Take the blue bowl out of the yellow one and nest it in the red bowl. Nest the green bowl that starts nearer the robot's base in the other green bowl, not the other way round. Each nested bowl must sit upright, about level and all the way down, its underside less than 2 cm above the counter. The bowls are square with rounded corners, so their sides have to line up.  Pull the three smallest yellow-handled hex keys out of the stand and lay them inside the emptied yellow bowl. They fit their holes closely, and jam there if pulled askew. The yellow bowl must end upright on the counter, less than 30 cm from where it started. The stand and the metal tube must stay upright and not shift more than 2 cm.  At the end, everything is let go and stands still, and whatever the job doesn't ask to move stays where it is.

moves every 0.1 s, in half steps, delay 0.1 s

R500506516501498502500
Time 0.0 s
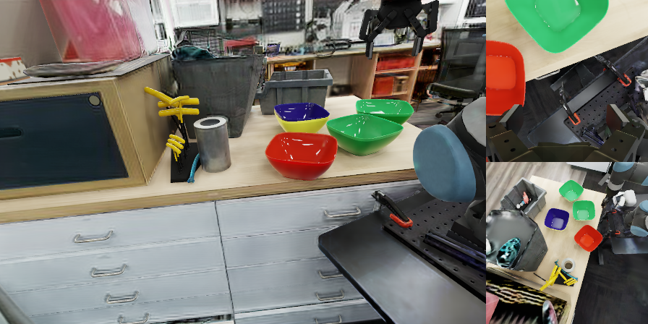C529 R587524402501600494596497471085

R500512532502496503500
R500524571503490510492
R502534595503488514492
R503544624504484520485
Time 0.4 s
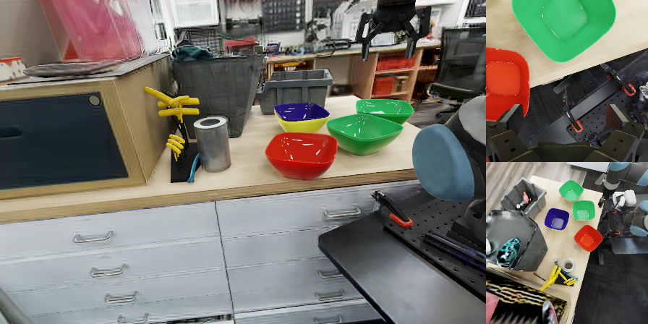C529 R587527413496600496597502476077

R502548636506482519492
R503550645507480521485
R503552642506482519492
R503552642505482522486
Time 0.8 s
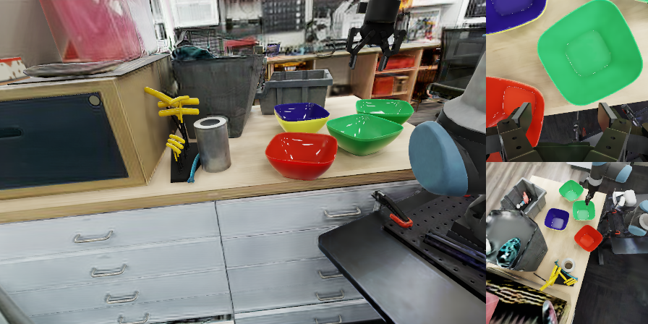C529 R587537441482598499598518489061

R503552642504482520493
R503550642505482522486
R502552640506482519492
R500558640507482521486
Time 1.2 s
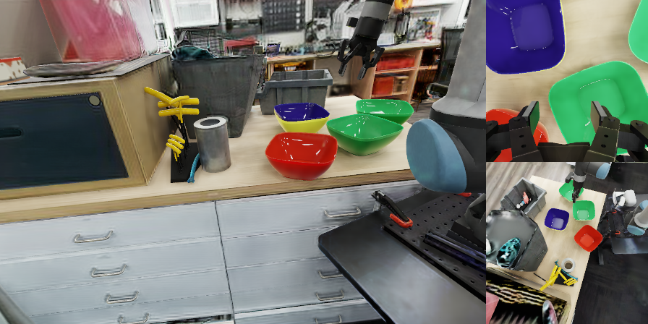C529 R587546468469595500595531502046

R496566637506482519492
R487578612505486518490
R479588590503488514500
R478576547502494508500
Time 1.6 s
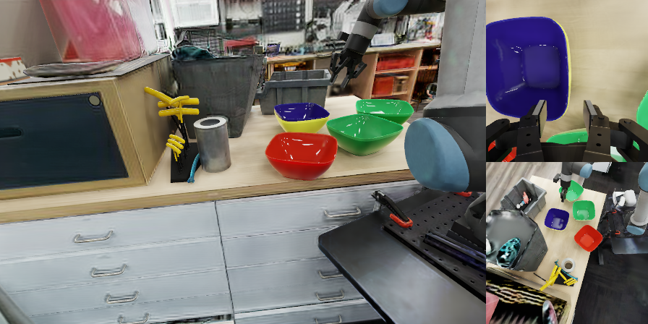C529 R585560488460592500591540511036

R480556522
R488528500
R495516498
R498506497
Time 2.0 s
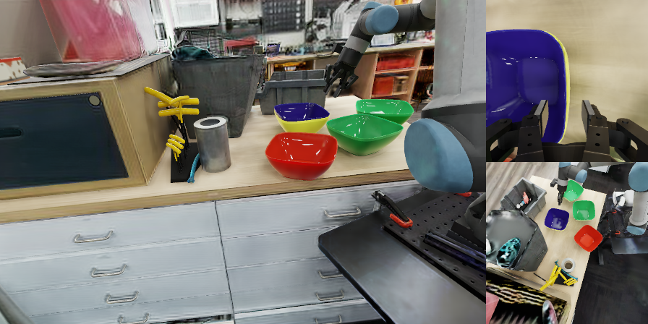C529 R583564489459591501591540512036

R498504497
R498504497
R498504497
R499502498
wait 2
R494514497497498499500
R486528496
R477548496496498500500
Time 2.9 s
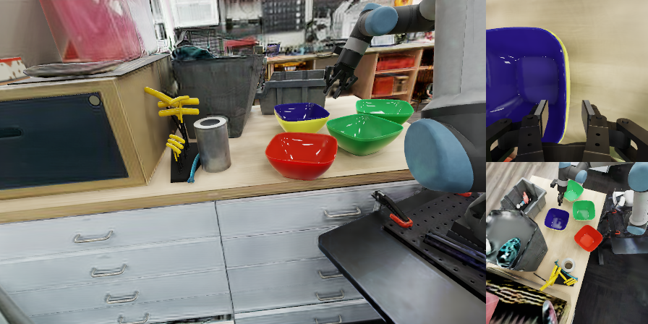C529 R582567489459591499591540512036

R474556498
R477550499
R483538498
R493518499498500501470
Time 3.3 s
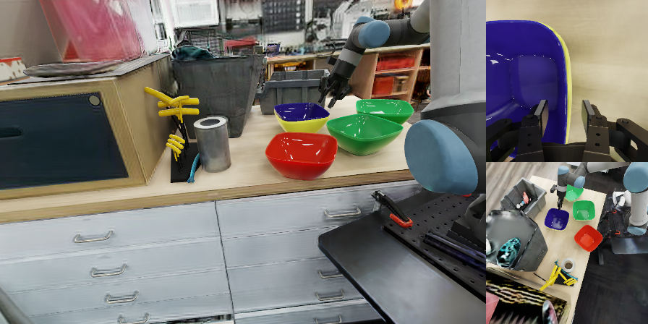C529 R578576488459591498590541512035

R497510499498500501470
R498504501500500500472
R498506501500500500488
R498506501500500500494
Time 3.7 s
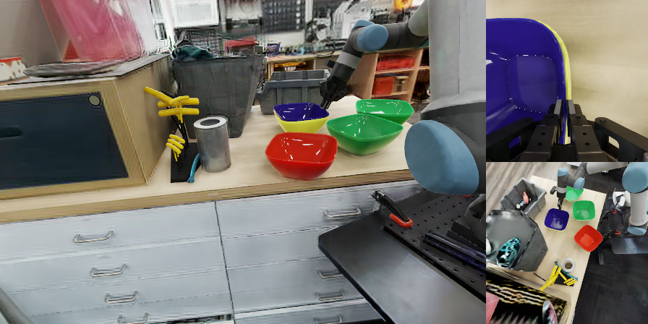C529 R577577488459591498590541512006

R499504498500500500494
R499502498500500500494
hold
hold
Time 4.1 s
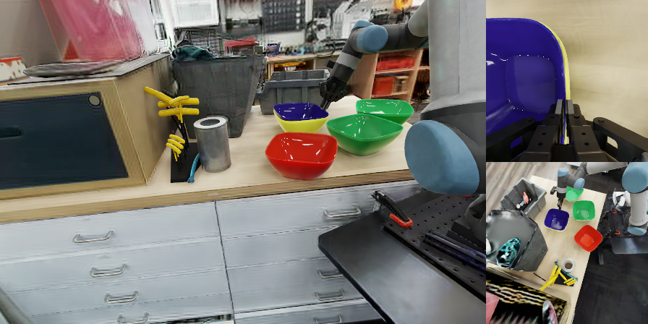C529 R577577488459591498590541512003

hold
R500486500
R500468500500502500497
R499422498500506500497
R501388497502508499497
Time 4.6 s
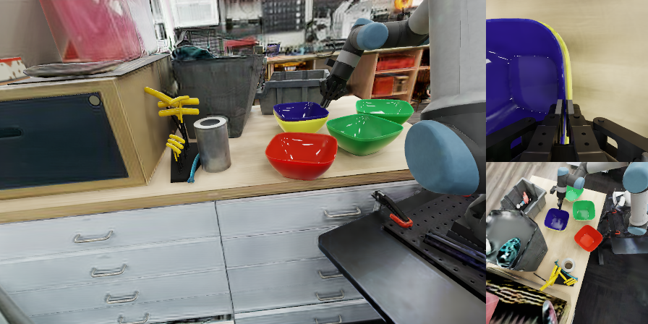C529 R577573488459591497590541510003

R496376477501510497497
R492388456501512497497
R484422413499518498497
R479446384500520500497
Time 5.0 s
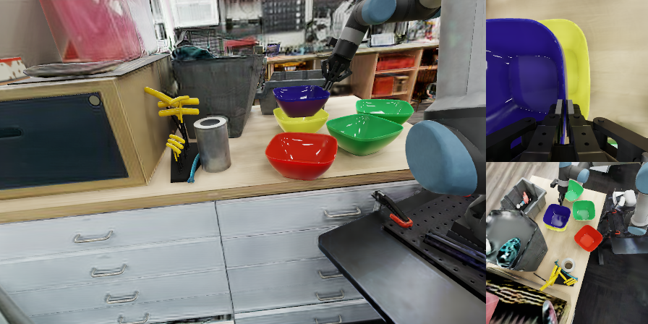C529 R576553480460592500591540503003

R474474359502522499497
R472480355502522499497
R473486353501522497497
R473486353499522498497
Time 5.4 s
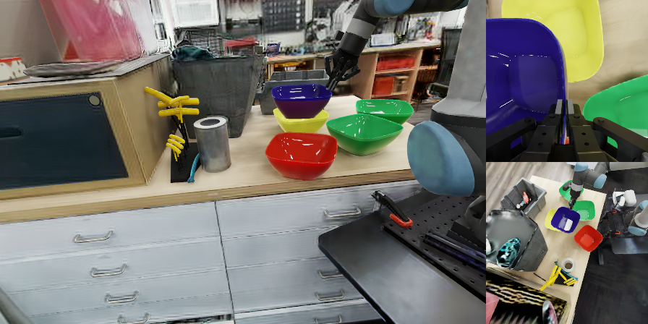C529 R571551453461592505591540490003

R473486353501522497497
R472486351502522499497
R472488351502522499497
R472490351502522499497
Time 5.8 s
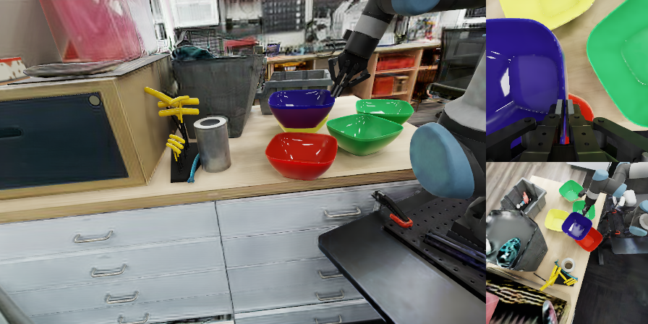C529 R566549425463592509589539477003

R476506365501520497497
R479520375501516497497
R487532418500510500497
R492534452
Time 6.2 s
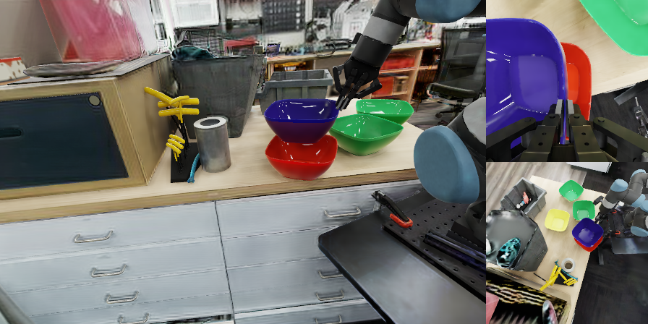C529 R561553402465593513587537467003

R498520488
R498506497
R499496503
R499496503
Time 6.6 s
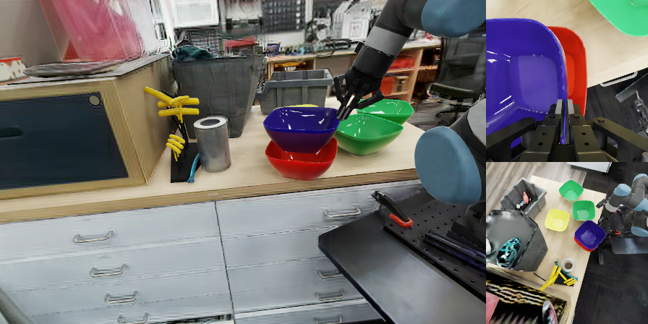C529 R561555400465593513587538467003

R501496502
R501496502
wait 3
R499520503
R500540504
R499576503
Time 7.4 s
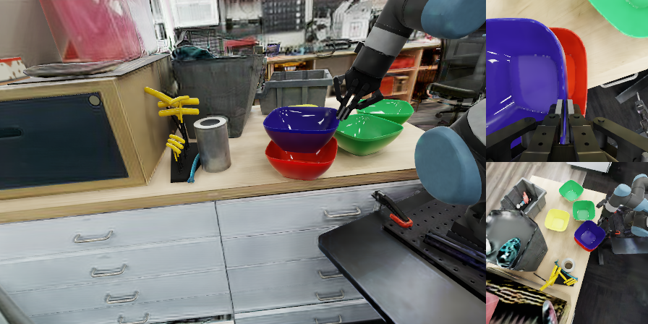C529 R561558401465593514586538467003

R500594500
R501584497
R501560497
R500528500499498498532
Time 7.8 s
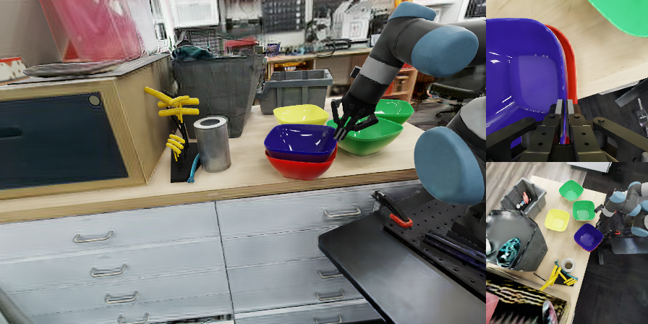C529 R561573401465593514587538467004

R499514498499498498532
R499502498500498500531
R501502497500500500519
R501502497500500500507
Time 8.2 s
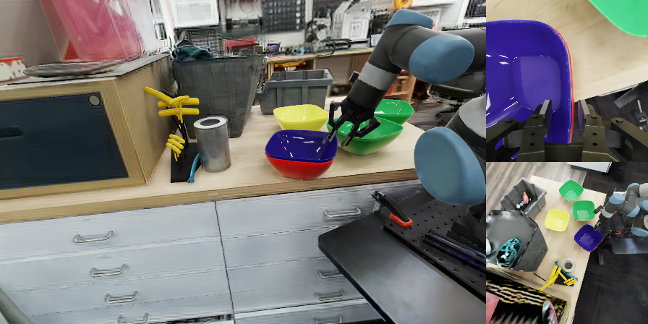C529 R561573401465593514587538468036

hold
hold
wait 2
R505488497
R510474497
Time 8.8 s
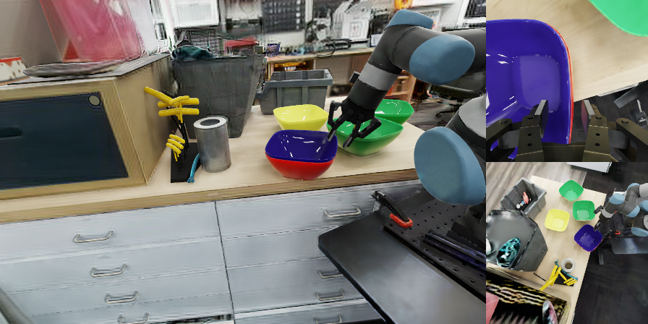C529 R562573401465593513587537468035

R532446496500508500500
R551428497500514500500
R585430510500536500500
R606446519500550500500
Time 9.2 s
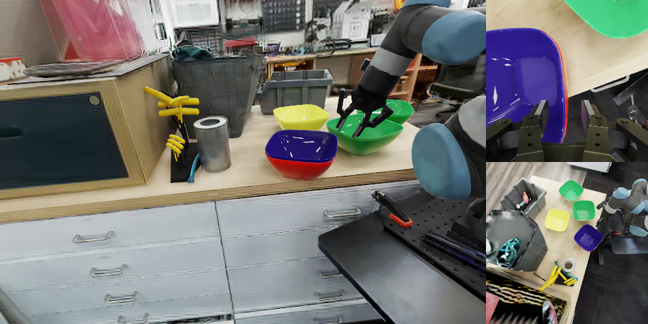C529 R572562401467593518582537456035

R626466529500566500500
R631476530500570500500
R629494534500572500500
R625504536500570500500
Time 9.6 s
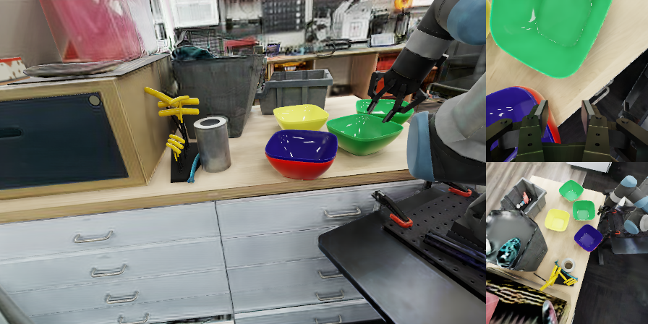C529 R596558407478593530555537426035

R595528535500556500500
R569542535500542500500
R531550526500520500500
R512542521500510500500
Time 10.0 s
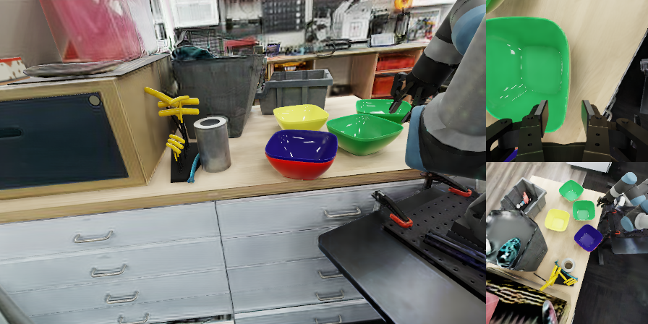C529 R607565412485593535536538415035

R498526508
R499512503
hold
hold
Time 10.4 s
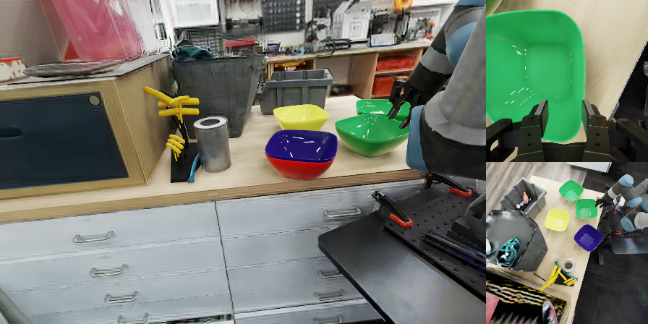C529 R607567413486593535536538415035

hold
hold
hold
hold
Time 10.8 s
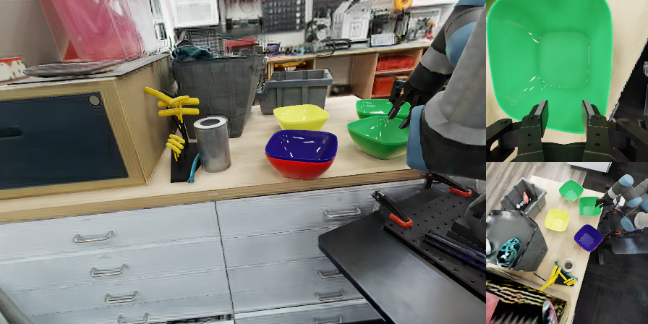C529 R607567413486593535536538415035

R514500492
R525502484
R552504466
R570506457
